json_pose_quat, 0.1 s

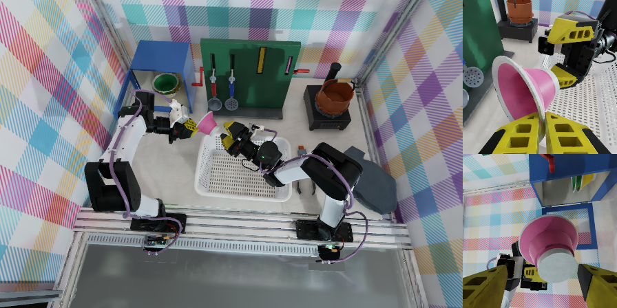R 291 74 205, 58 80 14, -1 18 -98, 66. L 284 177 221, 20 -89 -40, -97 -24 4, 4. Camera -182 30 944, 46 2 -89, 5 -100 0
{"right": {"position": [0.291, 0.074, 0.205], "rotation": [0.731, -0.611, 0.238, -0.189], "gripper": 0.066}, "left": {"position": [0.284, 0.177, 0.221], "rotation": [0.351, 0.666, -0.508, 0.418], "gripper": 0.004}}

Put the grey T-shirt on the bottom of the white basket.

{"right": {"position": [0.301, 0.048, 0.183], "rotation": [0.659, -0.668, 0.232, -0.257], "gripper": 0.067}, "left": {"position": [0.275, 0.222, 0.205], "rotation": [0.170, 0.639, -0.576, 0.481], "gripper": 0.000}}
